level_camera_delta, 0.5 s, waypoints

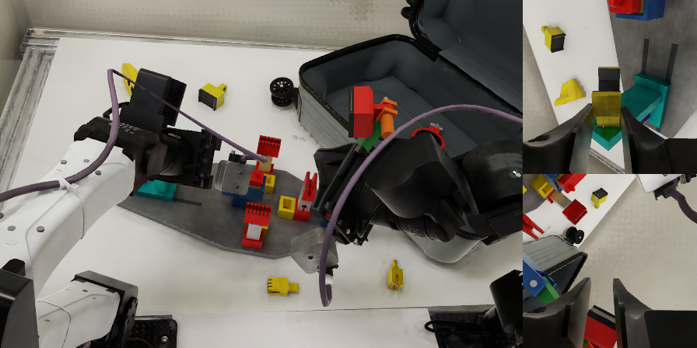R 145 461 413, -58 58 58, -65 -75 10, 22. L -55 573 508, 40 71 58, -9 66 -74, 24. Camera 710, 10 76 64, 99 -13 0

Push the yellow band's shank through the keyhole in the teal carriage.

R500499500500500500499 L501501499507502498476
